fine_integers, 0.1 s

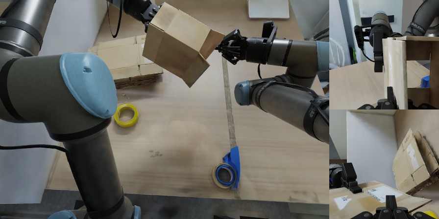R 596 -94 303, 38 89 -27, -10 -25 -96, 0. L 621 41 346, -37 -87 -31, -92 39 0, 4. Camera 105 7 788, 44 9 -89, 9 -99 -5
59581,-9423,30251,-18187,3687,-2833,0,62113,4133,34568,10874,-16434,7867,370

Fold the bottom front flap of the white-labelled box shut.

58401,-9393,30058,-18190,3691,-2838,0,62122,4142,34559,10875,-16439,7870,18
